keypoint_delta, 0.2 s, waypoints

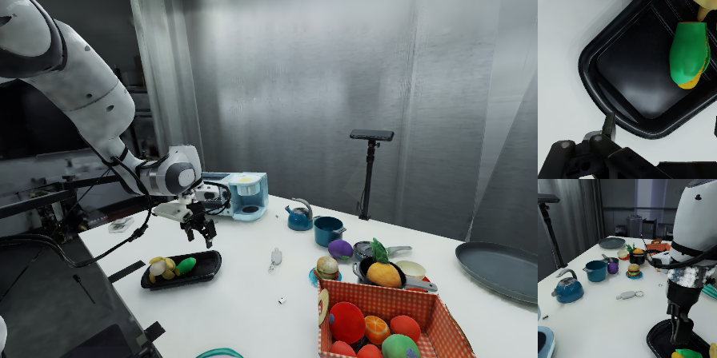R -266 420 663, 0 100 1, -85 0 53, 88. Camera 515, -2 29 96, 100 7 0

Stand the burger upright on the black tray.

R632501520481499482516500512
